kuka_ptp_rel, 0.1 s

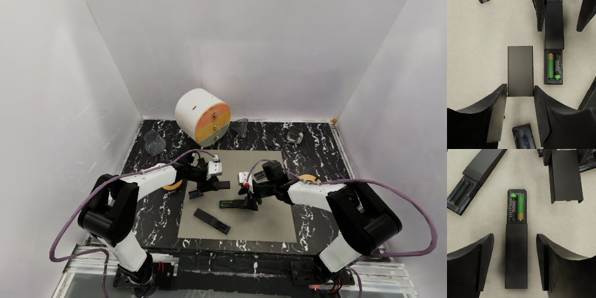R joints 28 95 40 7 -51 -42, 257 -42 60, 2 88 -47, 100 -1 2, 56. L joints -23 101 59 -16 49 52, 313 56 84, 3 -83 -56, -100 -2 -4, 33. Camera -81 8 817, 62 2 -78, -1 -100 -3

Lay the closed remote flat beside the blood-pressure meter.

R: PTP_REL {A1 -0.03, A2 -0.01, A3 0.01, A4 -0.07, A5 0.00, A6 -0.18}
L: PTP_REL {A1 -0.08, A2 0.03, A3 -0.16, A4 0.33, A5 -0.11, A6 0.05}
L: GRIP(18.0)
